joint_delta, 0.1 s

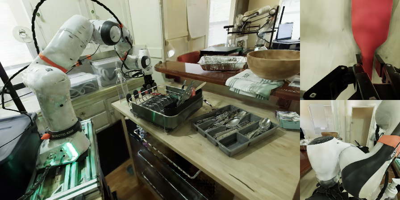R joints 29 50 11 -87 -13 136 101, 563 434 20, 1 0 -100, 83 55 1, 23. Camera 178 -643 496, 30 85 -43, 92 -38 -11

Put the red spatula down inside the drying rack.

R470398531474512413403477
